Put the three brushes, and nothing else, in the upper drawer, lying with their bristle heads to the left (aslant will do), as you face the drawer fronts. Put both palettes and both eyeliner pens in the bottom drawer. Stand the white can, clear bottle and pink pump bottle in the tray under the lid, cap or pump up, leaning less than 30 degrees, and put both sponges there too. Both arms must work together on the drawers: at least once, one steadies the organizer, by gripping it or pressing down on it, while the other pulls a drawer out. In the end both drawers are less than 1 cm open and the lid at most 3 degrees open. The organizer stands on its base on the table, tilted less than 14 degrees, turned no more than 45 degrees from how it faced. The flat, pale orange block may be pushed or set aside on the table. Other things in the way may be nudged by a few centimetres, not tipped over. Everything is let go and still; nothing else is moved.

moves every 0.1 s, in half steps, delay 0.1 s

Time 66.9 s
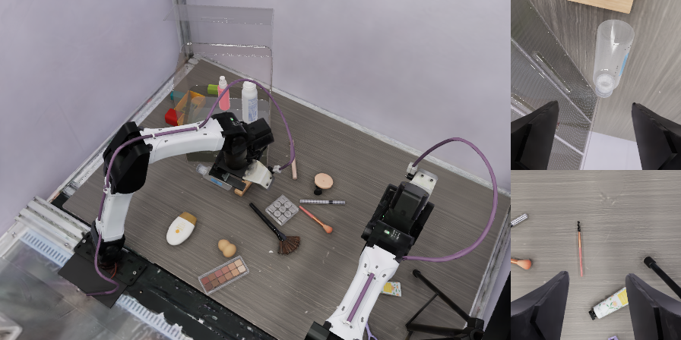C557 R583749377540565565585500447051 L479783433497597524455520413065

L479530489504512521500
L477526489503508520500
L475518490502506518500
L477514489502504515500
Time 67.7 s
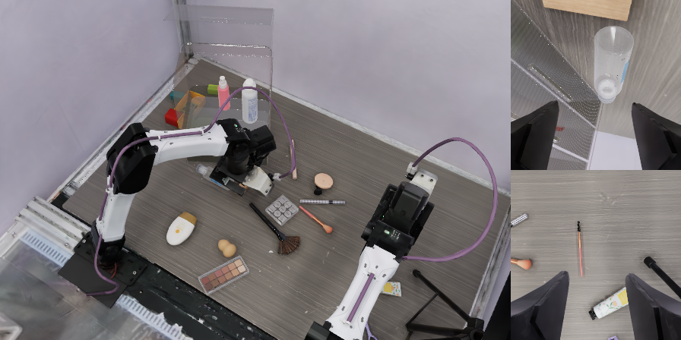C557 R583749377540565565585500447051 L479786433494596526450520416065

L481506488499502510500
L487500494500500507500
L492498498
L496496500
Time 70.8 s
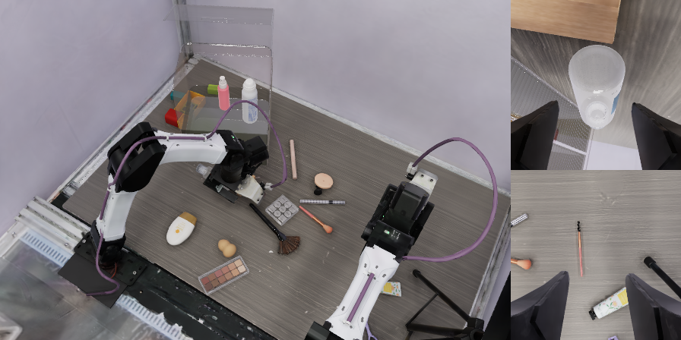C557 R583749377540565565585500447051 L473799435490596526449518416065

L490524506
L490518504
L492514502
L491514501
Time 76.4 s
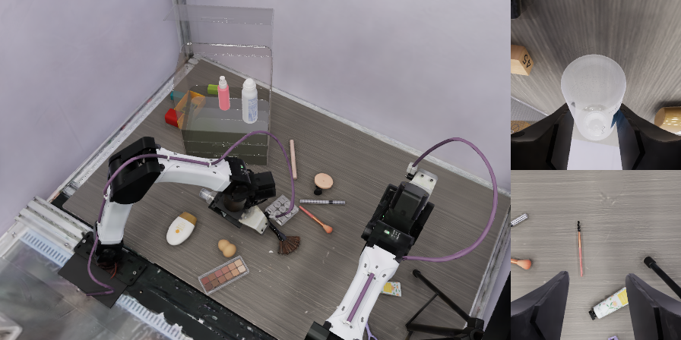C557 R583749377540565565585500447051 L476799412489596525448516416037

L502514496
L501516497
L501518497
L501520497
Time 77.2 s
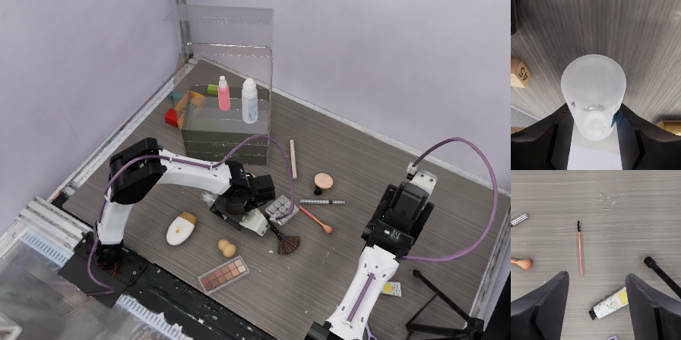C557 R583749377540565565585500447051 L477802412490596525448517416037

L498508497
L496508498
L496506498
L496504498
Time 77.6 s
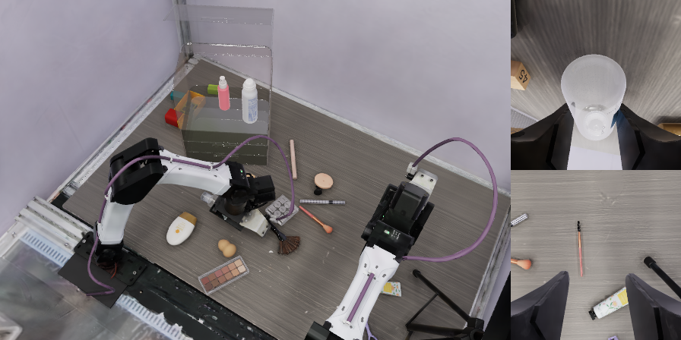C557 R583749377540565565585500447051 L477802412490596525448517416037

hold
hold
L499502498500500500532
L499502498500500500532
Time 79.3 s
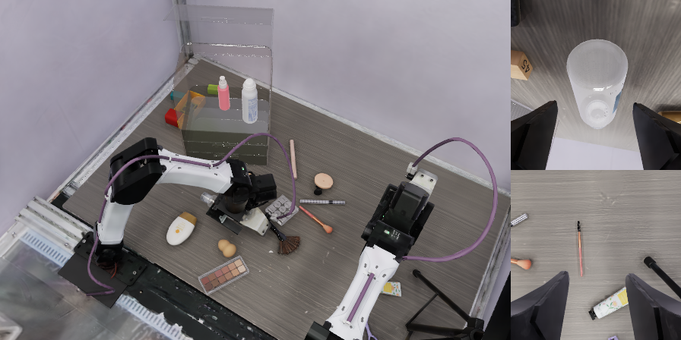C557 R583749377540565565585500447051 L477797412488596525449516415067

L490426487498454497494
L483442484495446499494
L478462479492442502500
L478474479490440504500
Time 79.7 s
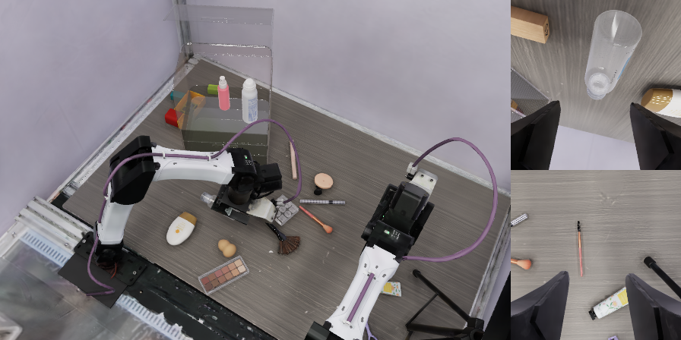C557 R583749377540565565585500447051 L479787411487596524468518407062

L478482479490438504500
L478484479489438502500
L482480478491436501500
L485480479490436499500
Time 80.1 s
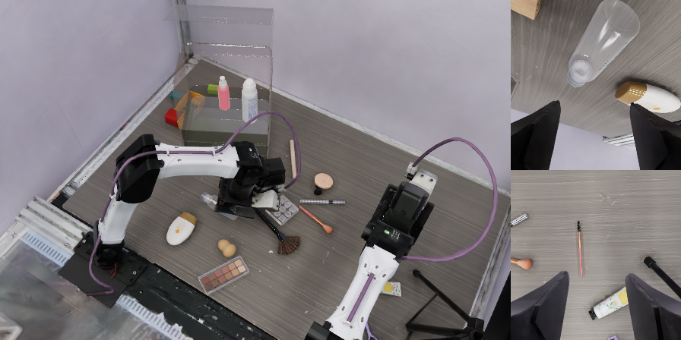C557 R583749377540565565585500447051 L477786409481597517495516401062

L487482480490436499500
L486484481490438499500
L487484480490438499500
L489484481490438499500
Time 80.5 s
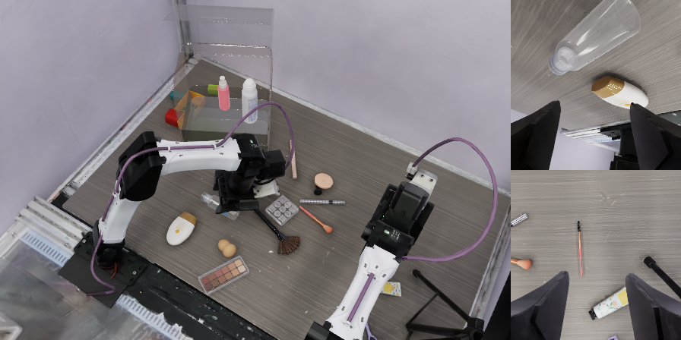C557 R583749377540565565585500447051 L476785407478597509523514404062

L491484482490438499500
L491484482490438499500
L492484484490438499500
L492484484490438499500
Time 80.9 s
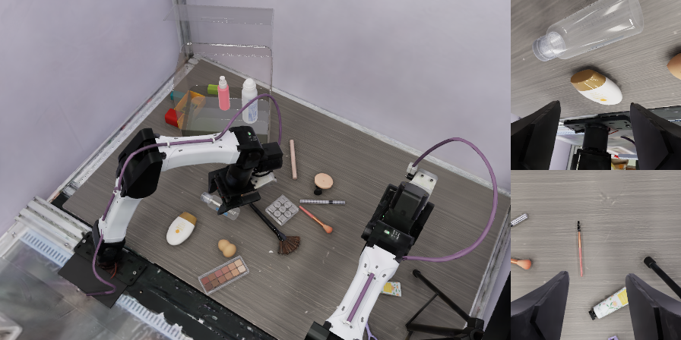C557 R583749377540565565585500447051 L475784406478598501549512414062

L495484484492438498500
L496484486491438496500
L496482486492438495500
L493482485492438495500
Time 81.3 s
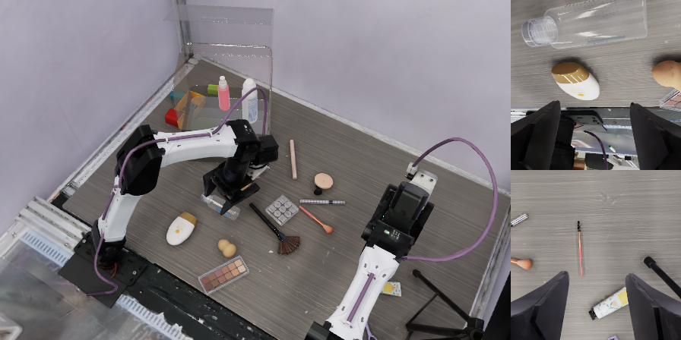C557 R583749377540565565585500447051 L475784406480598493571510430062

L491480485492438495500
L493478485493438493500
L498472489495438489500
L502468492497438488500
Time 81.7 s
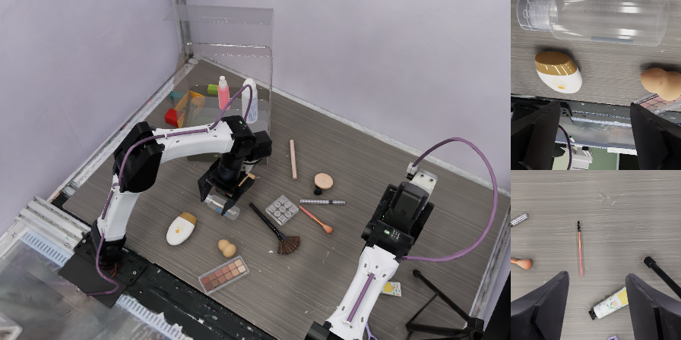C557 R583749377540565565585500447051 L473785405480597485587510453062

L504470495499438487500
L504472495499438487500
L504474495499438487500
L505474497499438487500
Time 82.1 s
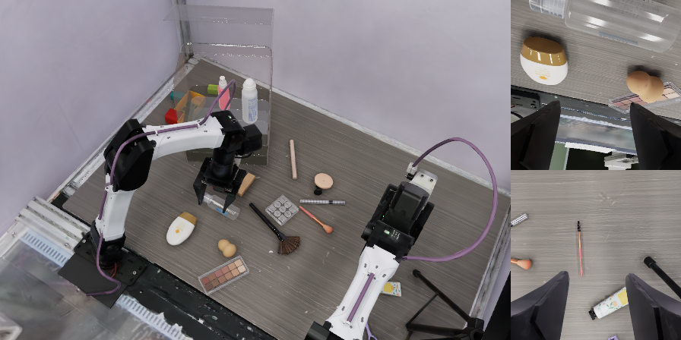C557 R583749377540565565585500447051 L472785405487597481597509479062

L506474499499438487500
L507476500499438487500
L507476500499438487500
L508476502499438487500
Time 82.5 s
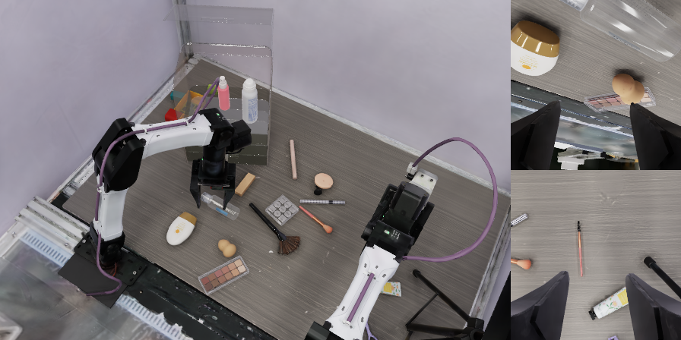C557 R583749377540565565585500447051 L471785405494597478599508507062

L509476504500438484500
L509478504500438484500
L509478506501436486500
L511478510501438486500
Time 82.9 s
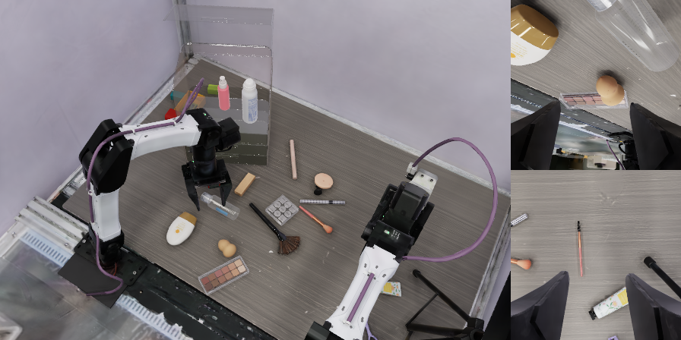C557 R583749377540565565585500447051 L470785405502598478594506534062

L510480513501438486500
L509482515501438486500
L509486518501438486500
L510486520500438484500
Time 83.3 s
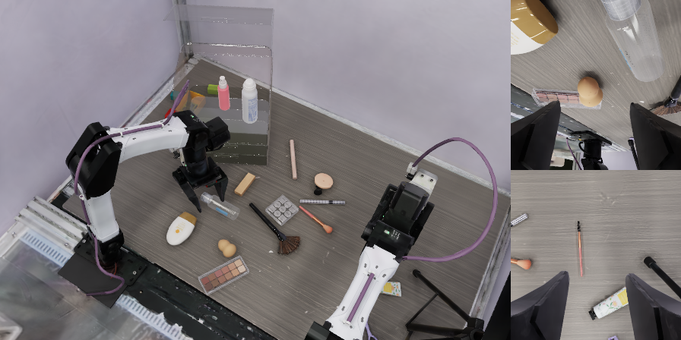C557 R583749377540565565585500447051 L469785407510598481581504559062

L511492529498444485500
L511494533498452485500
L510494536498462485500
L511494529499470487500
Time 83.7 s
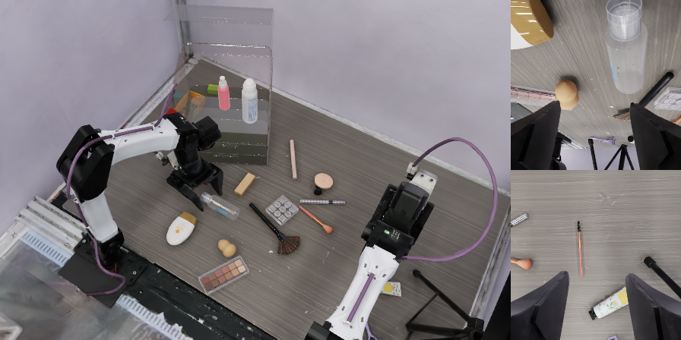C557 R583749377540565565585500447051 L469787411516597484564502577062

L509492523499478487500
L510490520499484487500
L507490519497486488500
L506492517498488489500
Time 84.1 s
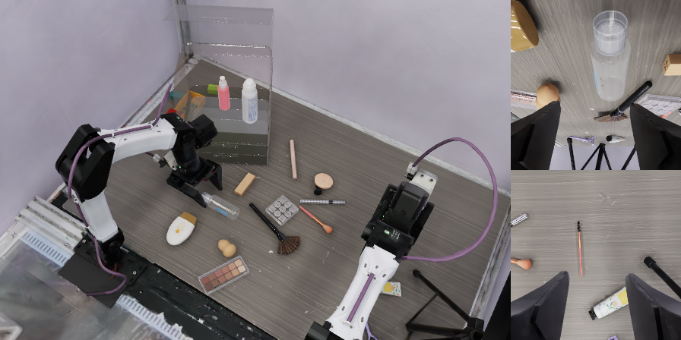C557 R583749377540565565585500447051 L469788414519597485557501582062

L505496516496490490500
L505496509496492490500
L505494504498494492500
L503494501496496493500
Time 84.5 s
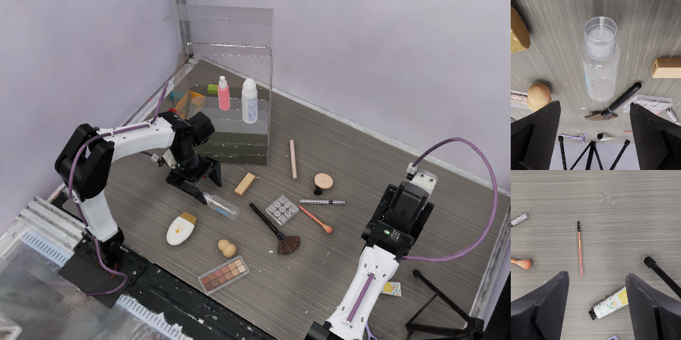C557 R583749377540565565585500447051 L469789416522597486554500584062

L504492500497498495500
L504492500497498495500
L504492500497498495500
L504492500497498495500
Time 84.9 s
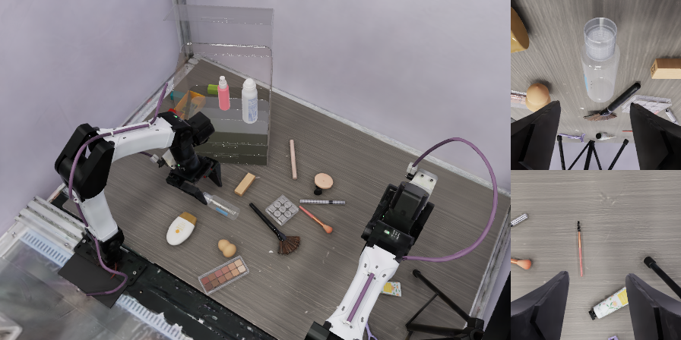C557 R583749377540565565585500447051 L469789416522596486553500585062

L503494501
L502494499
L502496499
hold
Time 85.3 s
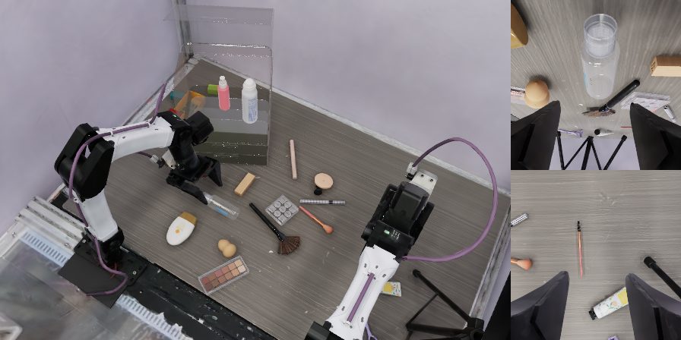C557 R583749377540565565585500447051 L470788416524596485553501585062

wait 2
L506512499
L512528497
L516542495
L519552493500498500500
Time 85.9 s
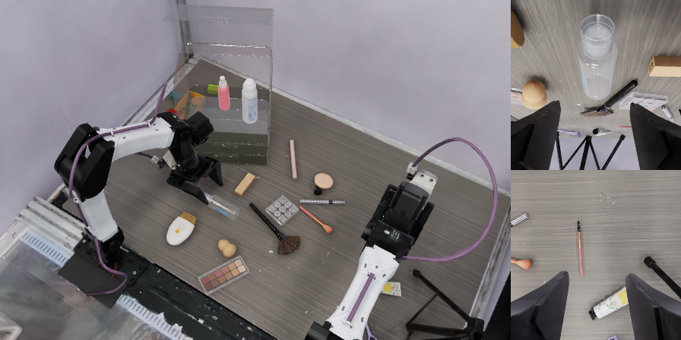C557 R583749377540565565585500447051 L470790417525596486552499586062

L520556490
L522554489
L516540495
L516534495
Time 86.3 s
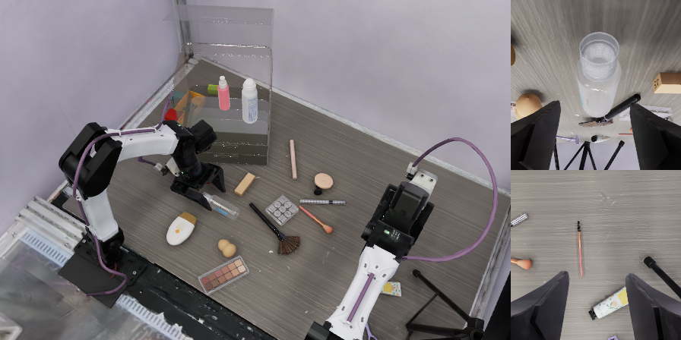C557 R583749377540565565585500447051 L472796415525596485551500586062

L513532494
L511534491
L508532490
L506530491
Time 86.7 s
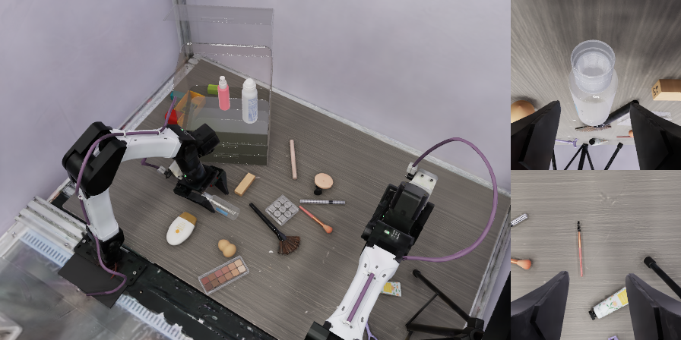C557 R583749377540565565585500447051 L474799415526596486551499586062

L506530491
L506532491
L505532490
L504526491
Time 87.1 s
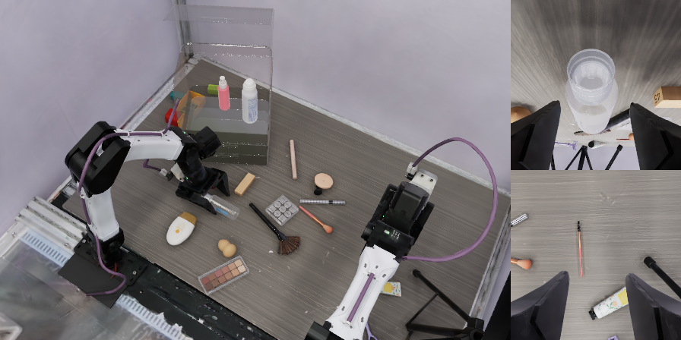C557 R583749377540565565585500447051 L475801415526595486550498586062

L502520492
L500516493
L500516493
L498514492
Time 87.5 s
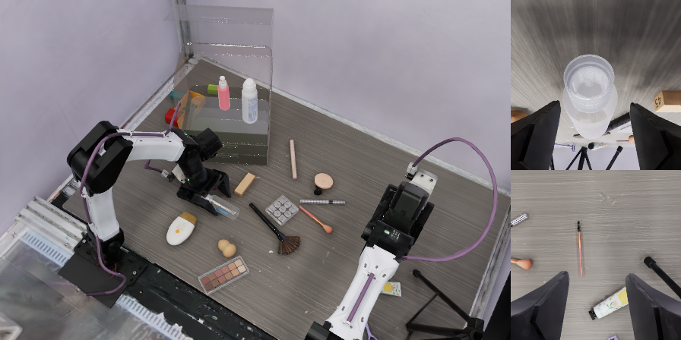C557 R583749377540565565585500447051 L476802415526595486551499586062

L497510495
L497504499
hold
hold
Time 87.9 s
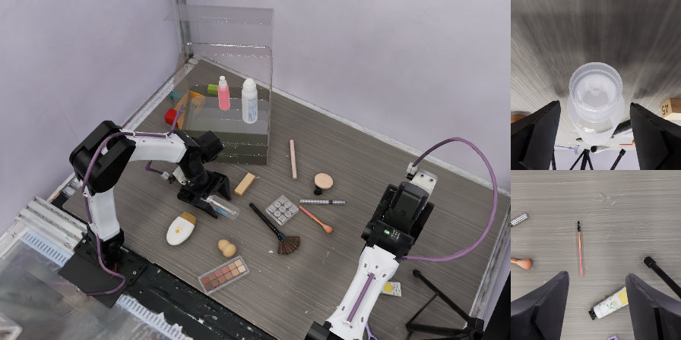C557 R583749377540565565585500447051 L475804414525596485551500586062

L499500503501500502460
L499500503501500502460
L498500501500500500468
L500500500500500500482
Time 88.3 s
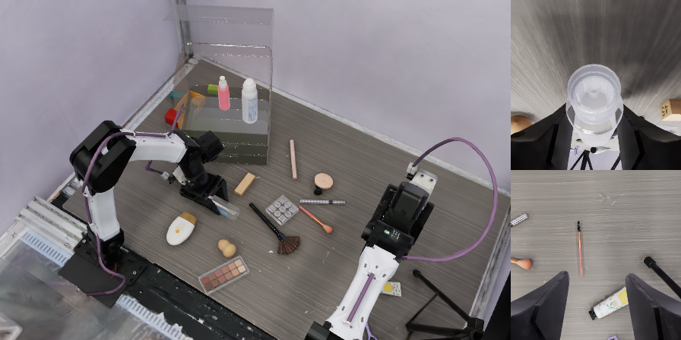C557 R583749377540565565585500447051 L475804414525596485551500586037

L501500502500500500482
L498500501500500500482
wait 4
L498478501
L497458502
L495434508505504504490
L496412509507506507490
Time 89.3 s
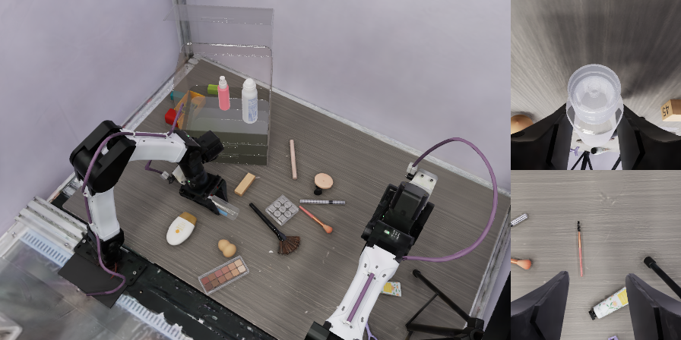C557 R583749377540565565585500447051 L474803414522596484551502586037

L497402514516514514490
L489402513522520521490
L483416506526526531490
L476428503527528537490
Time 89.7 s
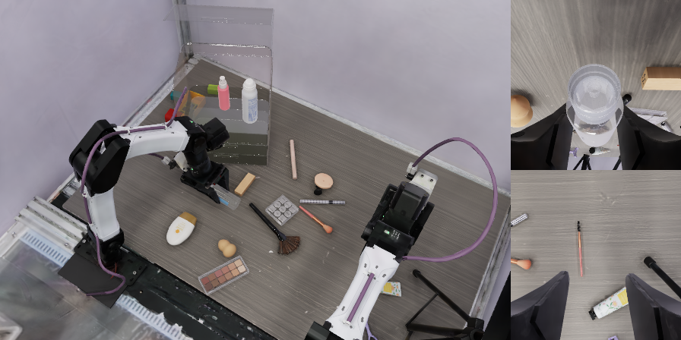C557 R583749377540565565585500447051 L476791418514599493556498583037

L470438504528528539490
L466446509531528542490
L463452513532528544490
L464454515533528543490
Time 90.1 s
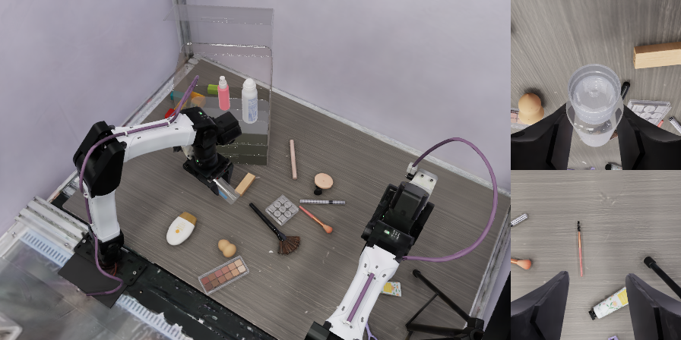C557 R583749377540565565585500447051 L475782419498600507566496575037

L467450518535528542490
L466448521537526541490
L465446524538526540490
L466444525541526541490
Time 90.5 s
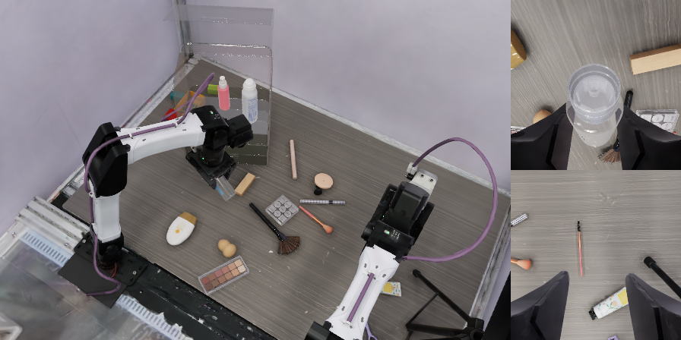C557 R583749377540565565585500447051 L474776421484596524575496566037

L466440528543528539490
L468438529546528537490
L469436533548528536490
L470432535550526535490
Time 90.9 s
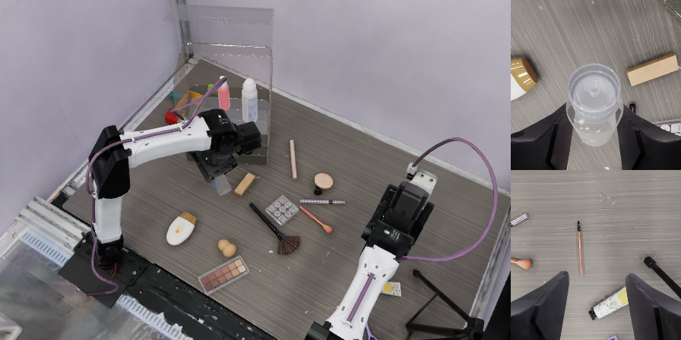C557 R583749377540565565585500447051 L472770423475587543583497555037

L473426540550526533490
L477420542552526531490
L476416545554526530490
L479410546557526528490
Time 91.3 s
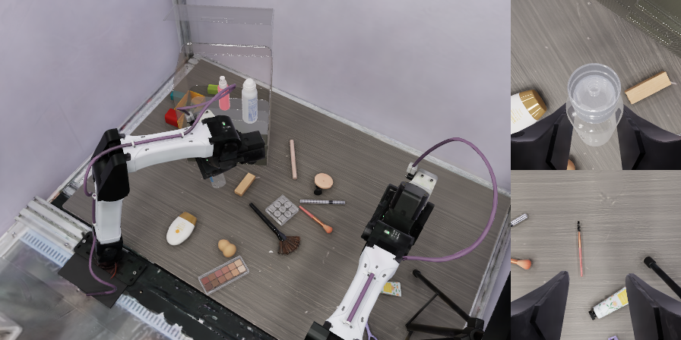C557 R583749377540565565585500447051 L471764427471573562589498545037

L479400550559524527490
L478388553561524526490
L480370564564520524490
L481352573565520521490
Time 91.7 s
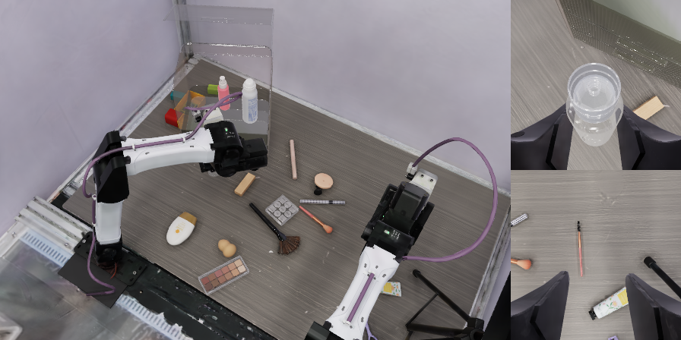C557 R583749377540565565585500447051 L470756433470554579594501535037

L480362587558516514490
L479376600549510508490
L476402580537504503490
L476430583528500504490
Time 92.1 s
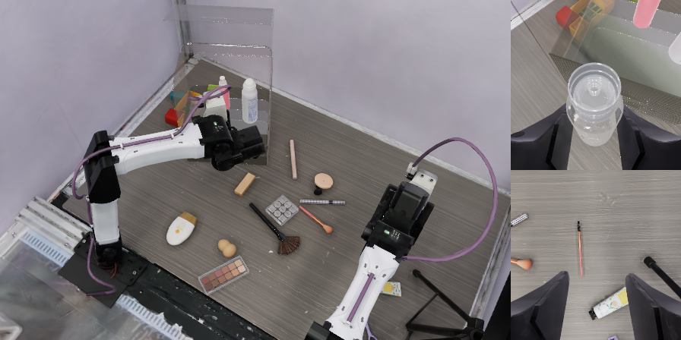C557 R583749377540565565585500447051 L469744444474538589596501528037

L483450583521500504490
L487458567517500501490
L481452577517498497490
L483450580515500493490
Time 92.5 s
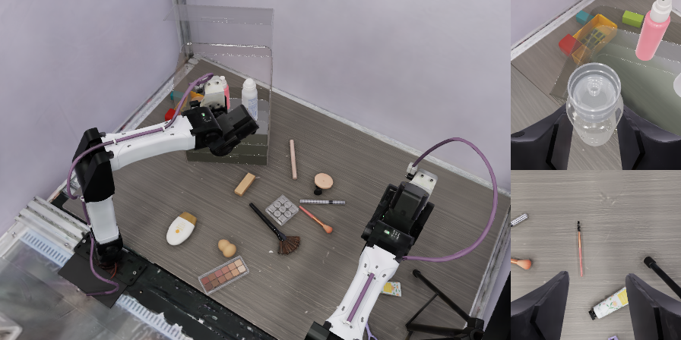C557 R583749377540565565585500447051 L467744454473534590596505528037

L486454562514502492490
L485466568514502492490
L489476570513502490490
L494472555513502490490
